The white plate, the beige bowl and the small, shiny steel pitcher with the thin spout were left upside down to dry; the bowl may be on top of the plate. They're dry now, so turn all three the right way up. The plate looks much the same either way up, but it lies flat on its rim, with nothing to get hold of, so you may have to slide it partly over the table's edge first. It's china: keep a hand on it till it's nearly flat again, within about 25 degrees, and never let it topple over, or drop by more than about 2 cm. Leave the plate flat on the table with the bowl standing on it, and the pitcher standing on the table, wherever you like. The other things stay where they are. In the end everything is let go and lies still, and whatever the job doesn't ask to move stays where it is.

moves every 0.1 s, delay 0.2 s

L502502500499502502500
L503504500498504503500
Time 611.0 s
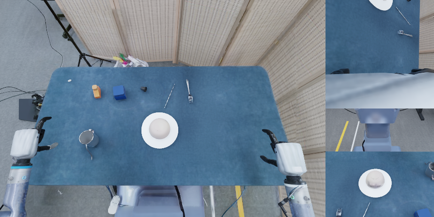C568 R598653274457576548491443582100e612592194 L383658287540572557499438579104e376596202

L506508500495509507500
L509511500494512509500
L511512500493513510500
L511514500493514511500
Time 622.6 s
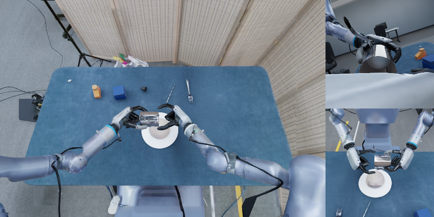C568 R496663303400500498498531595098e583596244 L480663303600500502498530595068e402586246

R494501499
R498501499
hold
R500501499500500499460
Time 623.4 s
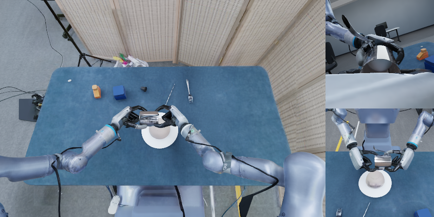C568 R493663303400500497497531595065e581595246 L479663303600500503497530595068e402586246

R501501501500500499460
hold
hold
hold
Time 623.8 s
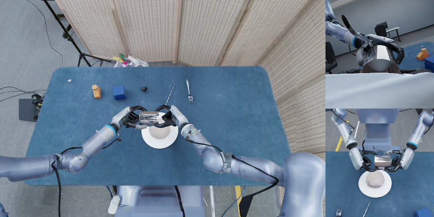C568 R493663303400500497497531595065e581596246 L479663303600500503497530595068e402586246

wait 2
L501500499500501500537
L501500499500500500537
L501500499500500500525
R498498499 L498501501499499500506
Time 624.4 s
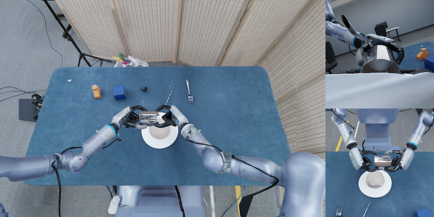C568 R494663303400501497498531595065e581595246 L480663303600500502498530595080e402586246

R498498499 L498502501
R498498499 L498502501
R498498499 L498501501
R502498500 L490501500
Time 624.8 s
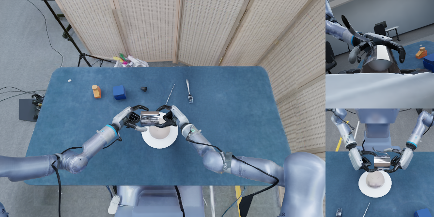C568 R494664303400501498498531595065e581595246 L480663303600500502498530595094e402586246

R506499500 L483501500
R519502502501500498490 L471501501501500502500
R528504502501500495490 L464501501502501502500
R521503502500501495490 L473501501
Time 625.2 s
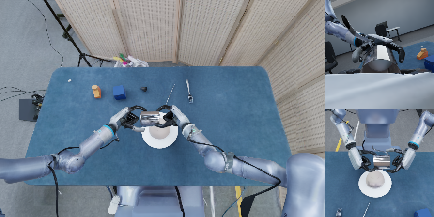C568 R495663303400501497497530595065e582595245 L476663302600499502498531595094e400586244

R523505502501500492490 L483503500503504505500
R531507503502498488490 L488502500504507507500
R532507505502499488490 L487503501504506507500
R531506505502499488490 L490504500504507508496
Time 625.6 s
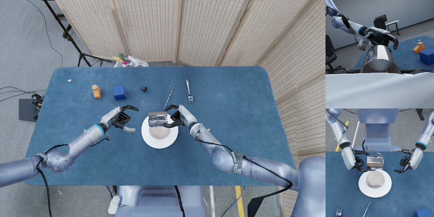C568 R505664303401511495499529596065e585590243 L468664302600504497501528596094e395585240

R534507504502498487490 L492505499505509510500
R533507504502499488490 L494503500505508509500
R532507504502499488490 L495503500505508509500
R534507504502498486490 L494504500506509510500
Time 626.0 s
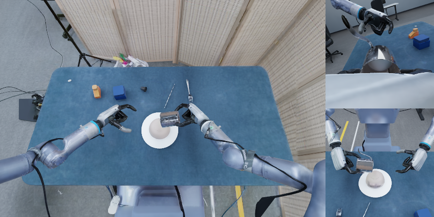C568 R519667305405530493501525597065e587582241 L464665302598517486510521597094e395582240

R532506505502499487490 L494503500505508508500
R533505505502499488490 L494503499505508508500
R536507505502499486490 L494503500506510510500
R533506505502499487490 L495502501506508509500
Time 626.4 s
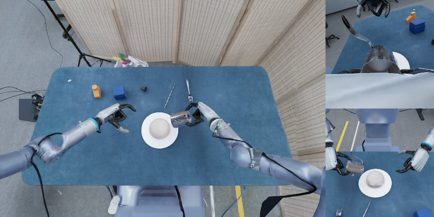C568 R530669306411545491502523597065e587577241 L463666302593528477519517597094e397580241

R531505505503499488490 L495502500506508508500
R536506505503499487490 L495504499505509509500
R534506505502499488490 L495503500505508508500
R533505505502499487490 L495502501505508508494
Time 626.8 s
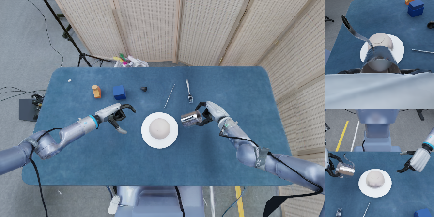C568 R542671307421561491503519598065e586574240 L461667302585542469529512595094e398578243

R535506505503498486490 L493503500506510510494
R533505505503499488490 L495502500505509509500
R533505504503499488490 L495503500505508508500
R536506504502499486490 L494504500506509509500
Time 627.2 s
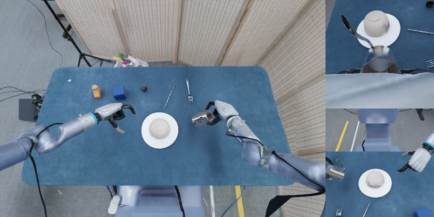C568 R555673309434574491503515599065e586572240 L460669301575554462540510591089e401576244

R533505505502499487490 L494503500505508508500
R532506505503499488490 L495502500505508509500
R535507504503499486490 L494503500506509510500
R533506503502499488490 L495502500505508508500
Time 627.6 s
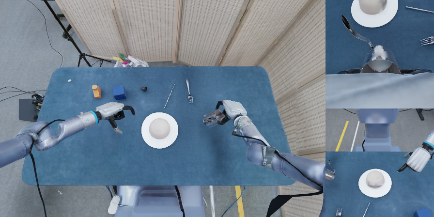C568 R567675311448585492503511599065e585572241 L458670301563565458549509587089e403574245

R532505504502499488490 L494503500505508508494
R536506504503498486490 L494503501506509510494
R532507502502499488490 L495503500505508509500
R532509502502499486490 L495503499505509509500
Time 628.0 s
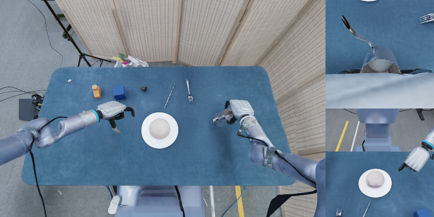C568 R580678312465593494501507600065e584575242 L456671301548576456559509580085e405572246

R534512504503498483490 L492504499506511511500
R523509502503499489490 L495502500504507508500
R512515500502499490490 L495503500505508508500
R510523501502498486490 L493504500507511511500
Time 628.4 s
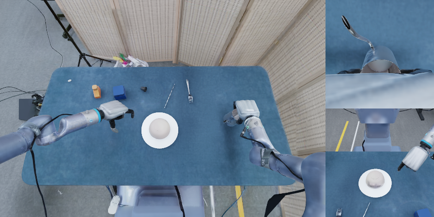C568 R592682314484599496499503600065e583581244 L455673301532584457568511573084e407569246

R505517500502500492490 L496502500504507507500
R503514500501501496490 L498501500503506506493
R505515501501500496490 L495502500505508508493
R503518498 L495502500505508508500
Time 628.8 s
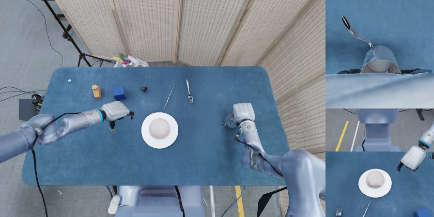C568 R594689314497600499498501600065e581589246 L453674300517590460574515565082e408568247

R504514498 L495503500505509509500
R504511500 L495503500506511511500
R502510496 L497502500504507507500
R500509493 L496501500505507507500
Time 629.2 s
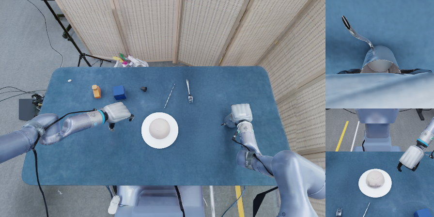C568 R594693315500600501497499600065e580595246 L451676300499594466580521556076e409567247

R500509492 L494503500507510510500
R500509492 L496502499504506507500
R500509492 L495503500504506507494
R500509492 L493503500506510510494
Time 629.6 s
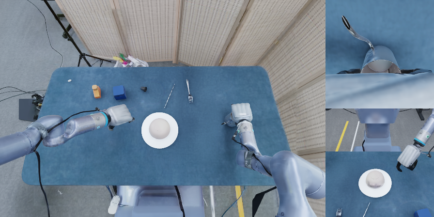C568 R595693316500600502497498600065e579596246 L450677300484595474584527547076e409566247

R500509492 L496503499503506506500
R500509492 L497502499502503504500
R500509492 L496502500503504505500
R500509492 L498501499501502503500
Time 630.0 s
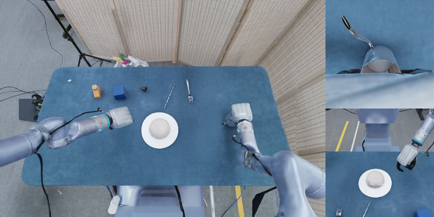C568 R595693316500600502497498600065e579596246 L448678300472594482585533540071e408567246

R500509492 L498501500
R500509492
R500509492
R500509492
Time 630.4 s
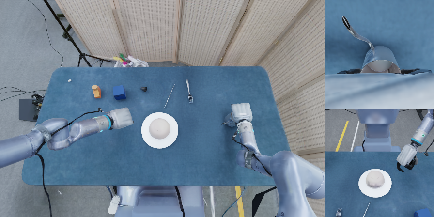C568 R595693316500600502497498600065e579596246 L448678300468594485585535539070e407567246

R500509492
R500509492
R500509492
R500509492
R500509492
R500509492
R500509492
R500509492
R500505496498501500540
R500500500498501500540
R500495500498500500529
R502485502500500499507
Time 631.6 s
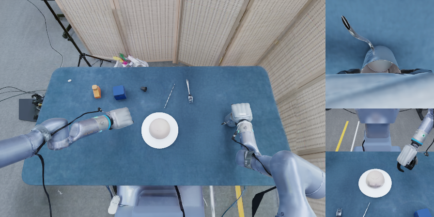C568 R594694316500600500498500600078e579595246 L448678300468594485585535539070e407567246

R498478500
R493471499500499500500
R482474499501497500496
R474482498501496499500
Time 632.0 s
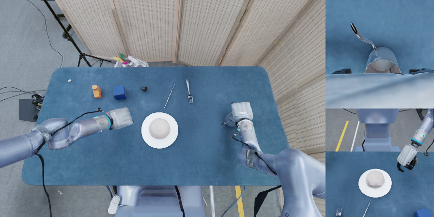C568 R592688315500600499497501600094e579589247 L448678300468594485585535539070e407567246

R473489497500496500500
R474490497501496500500
R471491496501496499500
R467492496500495500500
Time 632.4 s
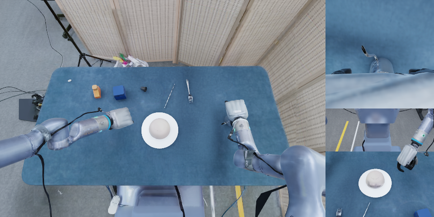C568 R582681314500600499491501600094e576582248 L448678300468594485585535539070e407567246

R480495498
R481497497500497499493
R474498496501496499493
R464500495500495500500
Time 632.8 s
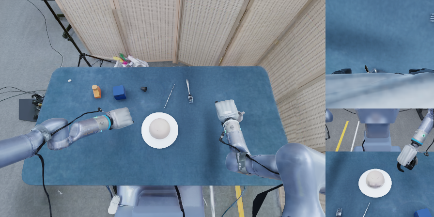C568 R570678312500600499484501599093e572580249 L448678300468594485585535539070e407567246

R480500496
R480500497500497500495
R474501496501496499495
R464502494500495500500
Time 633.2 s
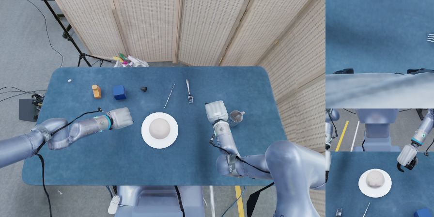C568 R559678311500600499479501598087e568580251 L448678300468594485585535539070e407567246

R479502496
R480501497500497500494
R474502496500496499494
R464502495500494500500
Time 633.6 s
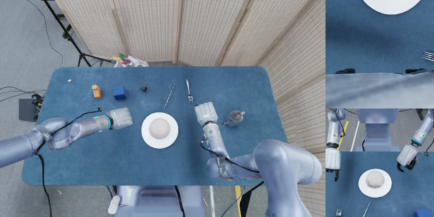C568 R547679309500600499473500596082e562581253 L448678300468594485585535539070e407567246

R479502496
R480502496500497499500
R474502496500497499500
R464502495500495500500
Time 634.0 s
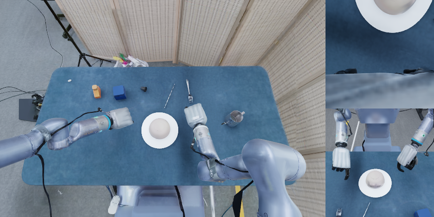C568 R536679307500600499466500594078e557583254 L448678300468594485585535539070e407567246

R480502497
R480504497500497500494
R475506497501496499494
R465507495500495500500
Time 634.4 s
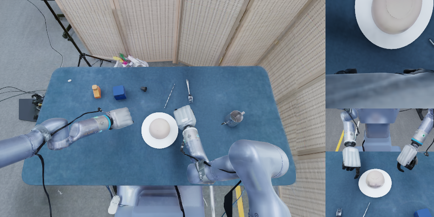C568 R524680305500600499461501592076e551585255 L448678300468594485585535539070e407567246

R480505497
R483505498500498499500
R482507498500497499500
R478507496500496500500
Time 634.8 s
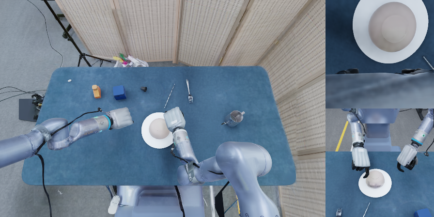C568 R513682304500600500456500590072e545588255 L448678300468594485585535539070e407567246

R485506497
R488505498500498499500
R493503499
R494503499
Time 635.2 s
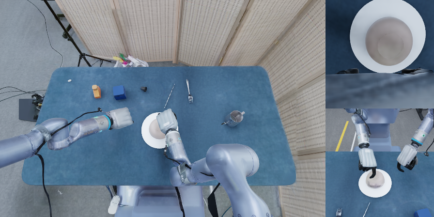C568 R505684302500600500452500588072e540591254 L448678300468594485585535539070e407567246

R495503500
R495502500500499500500
R496502499
R495503499
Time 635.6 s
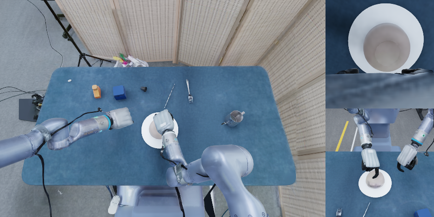C568 R502685302500600500451500587072e538592254 L448678300468594485585535539070e407567246

R495503500500499499500
R498502500
hold
R502501501
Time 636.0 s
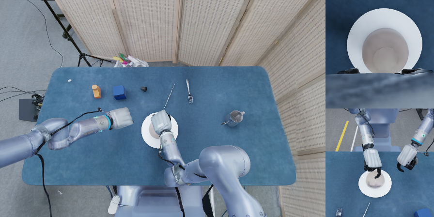C568 R499686302500600499449501586072e537592254 L448678300468594485585535539070e407567246

R502500501
R502500501
R502500500
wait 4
R496503500
R490506500
R489509499
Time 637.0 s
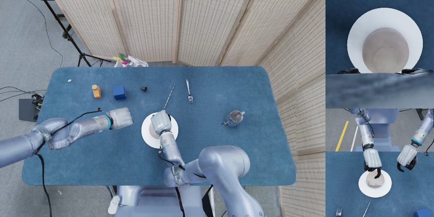C568 R499686302501600500449501586072e536593254 L448678300468594485585535539070e407567246

R491510499
R494509499
R494508499
R495507499
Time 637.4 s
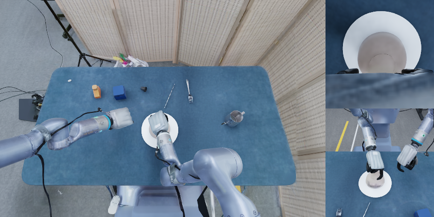C568 R496689302501600500449501586072e534596253 L448678300468594485585535539070e407567246

R497507499
R498507499
R500508499
R500505499
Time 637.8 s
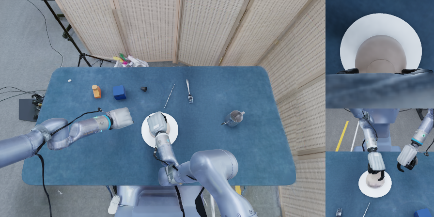C568 R495692302501600500449501586072e533598252 L448678300468594485585535539070e407567246

R501505497
R501505496499500500460
R501505497499500500460
R501505495498500500460
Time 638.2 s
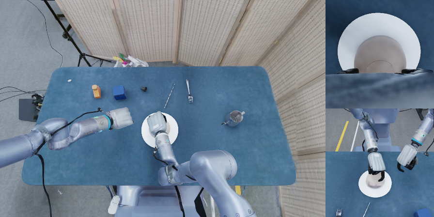C568 R494692303501600501449499586063e533600252 L448678300468594485585535539070e407567246

R501506493497500500460
R501506494497500500460
R501506494498500500460
R501506494
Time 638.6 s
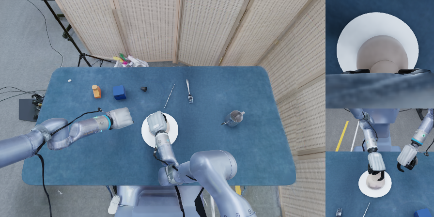C568 R494691303500600502449498586047e533600252 L448678300468594485585535539070e407567246

R501506494
R501506495
R501506495
R501506495
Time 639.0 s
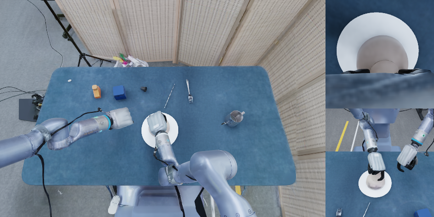C568 R494691303500600502449498586047e533599252 L448678300468594485585535539070e407567246

R501506495
R501506495
R501506495
R501506495
R501506495
R501506495
R501506495
R501506495
R501505495
R501503496
R502500497
R502497498
R508494497499501500490
R513491496
R523491495501503500490
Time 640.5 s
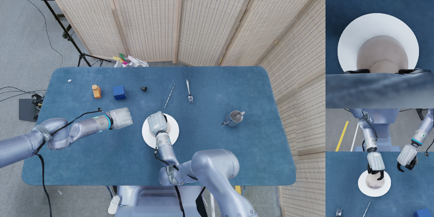C568 R495691302501600500449500586047e534598253 L448678300468594485585535539070e407567246

R528492494501503500490
R532496492501503500490 L507502500
R533497492502503500490 L514503501
R523498495 L513503500
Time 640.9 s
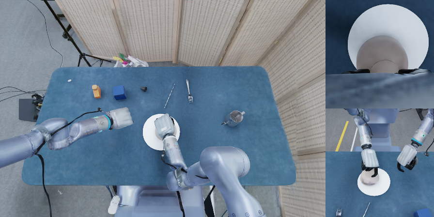C568 R505689298501600499452502588047e539596254 L448678300468594485585535539070e407568246

R521498496 L520505500
R524498494501502501490 L530508501
R524499494 L530508500
R522498495 L527509501
